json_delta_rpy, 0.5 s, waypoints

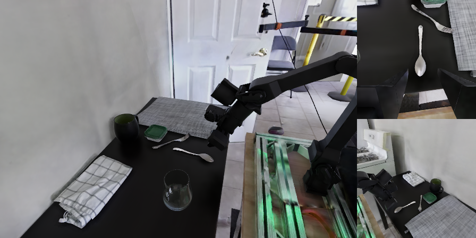R 344 -24 100, 50 -5 -87, -9 -100 0, 50. Camera 264 533 539, 30 -79 -53, -94 -33 -3

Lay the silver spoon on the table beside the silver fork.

{"arm": {"position": {"x": -2.2, "y": 1.0, "z": 9.1}, "rotation": {"roll": 0.0, "pitch": -0.1, "yaw": 0.2}, "grip": 0.60}}
